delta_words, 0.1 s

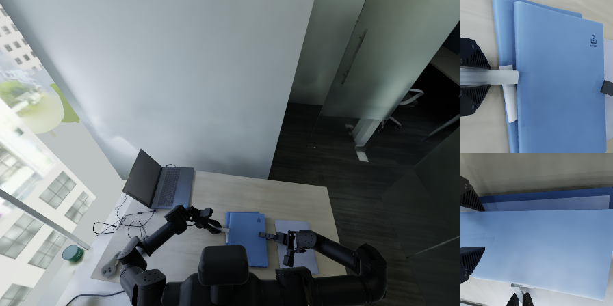R 211 1202 424, -62 69 37, -74 -67 2, 44. L -56 1232 473, 66 75 -7, -11 0 -99, 20. Camera 1254, 1 74 68, 100 -1 0

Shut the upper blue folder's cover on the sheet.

R right 12 down 11 near 7 tipaway 0 open 1 L right 0 close 20
